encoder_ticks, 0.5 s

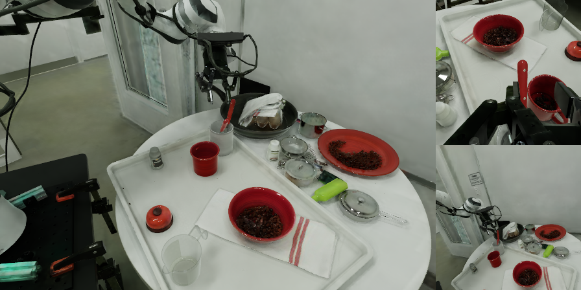R joints 38 60 -17 -59 -23 78 -44, 604 150 217, -25 -77 -59, -95 30 1, 41. Camera 308 -486 587, 33 72 -61, 91 -42 0
2481,2734,1859,1379,1788,2932,1551,41

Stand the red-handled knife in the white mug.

2480,2784,1858,1527,1791,2838,1517,42
